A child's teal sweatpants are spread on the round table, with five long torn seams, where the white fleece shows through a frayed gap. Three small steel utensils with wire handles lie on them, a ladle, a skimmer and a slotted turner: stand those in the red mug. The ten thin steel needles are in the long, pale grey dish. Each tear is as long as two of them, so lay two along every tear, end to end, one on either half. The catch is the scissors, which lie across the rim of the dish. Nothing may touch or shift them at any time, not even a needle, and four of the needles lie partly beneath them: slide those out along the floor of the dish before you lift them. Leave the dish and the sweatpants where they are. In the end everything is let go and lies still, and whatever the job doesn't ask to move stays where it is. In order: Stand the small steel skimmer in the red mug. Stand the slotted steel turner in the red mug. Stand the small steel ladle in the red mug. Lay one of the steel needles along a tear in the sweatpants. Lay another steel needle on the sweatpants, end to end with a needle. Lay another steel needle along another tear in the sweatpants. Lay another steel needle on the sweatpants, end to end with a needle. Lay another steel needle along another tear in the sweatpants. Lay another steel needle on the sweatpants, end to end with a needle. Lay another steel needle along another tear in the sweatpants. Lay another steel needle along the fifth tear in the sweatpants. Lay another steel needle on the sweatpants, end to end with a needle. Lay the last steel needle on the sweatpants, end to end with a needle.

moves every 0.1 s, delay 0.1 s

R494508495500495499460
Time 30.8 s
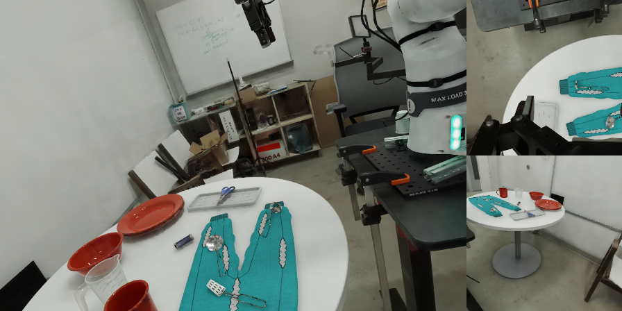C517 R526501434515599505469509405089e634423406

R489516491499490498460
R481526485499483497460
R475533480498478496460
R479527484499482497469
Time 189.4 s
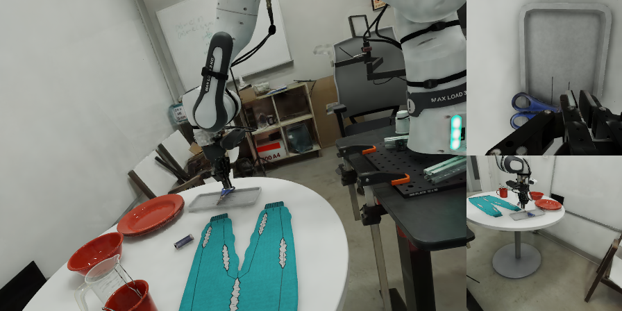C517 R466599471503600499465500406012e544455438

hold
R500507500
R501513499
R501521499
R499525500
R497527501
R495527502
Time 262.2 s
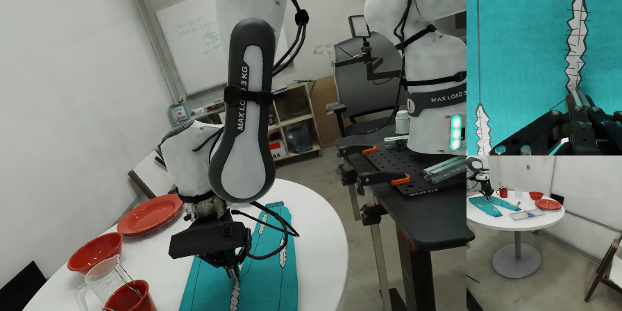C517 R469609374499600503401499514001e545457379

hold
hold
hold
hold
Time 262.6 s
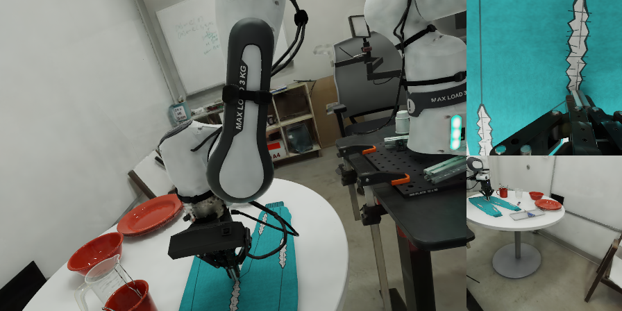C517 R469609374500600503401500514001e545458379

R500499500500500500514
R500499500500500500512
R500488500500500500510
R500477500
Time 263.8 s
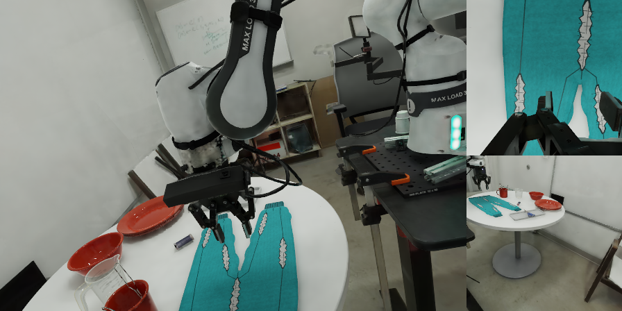C517 R478585375501600501401500514054e561438385

R575454518
R576452516
R576452514
R567460510497500501500
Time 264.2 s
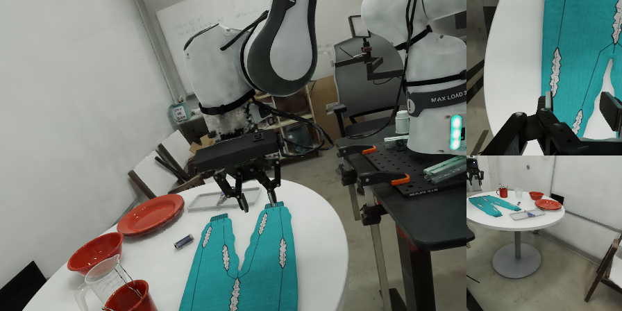C517 R495574381501600506401500514054e575427394

R557467506496500501500
R539478502496500501500
R525487500
R515494500
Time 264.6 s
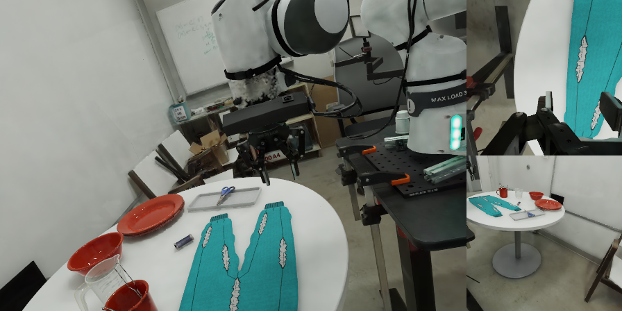C517 R509565383501600503401500514054e588420409

R509498501
R506499501
R505499500
R503498499
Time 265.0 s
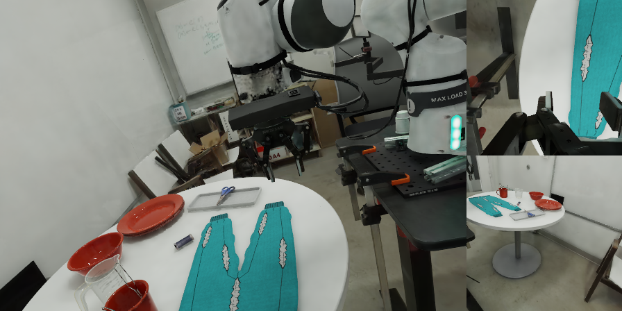C517 R511564383501600503401500514054e590420411

R502498498
R500499498
hold
hold
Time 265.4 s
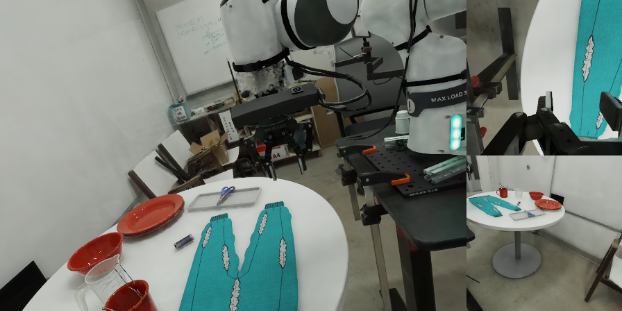C517 R512564383500600502401500514054e591419413

hold
hold
hold
hold
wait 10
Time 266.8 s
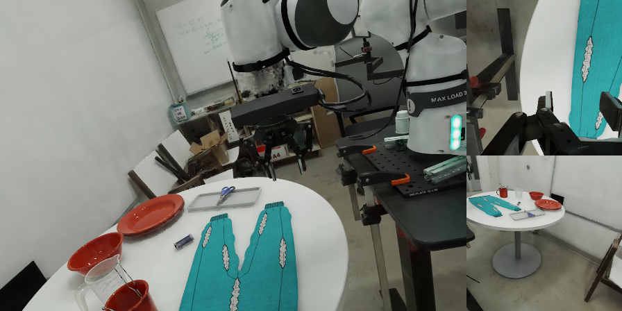C517 R512564383500600502401499514054e591419413

hold
hold
hold
hold
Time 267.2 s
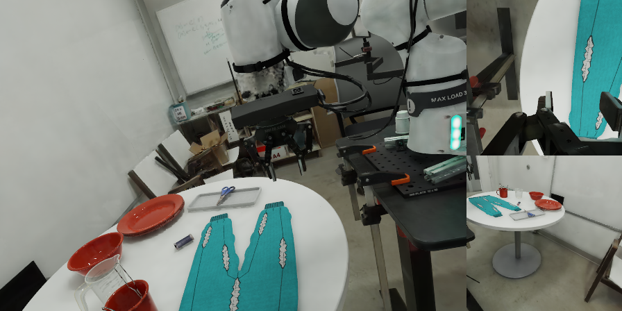C517 R512564383500600502401500514054e591419412

done
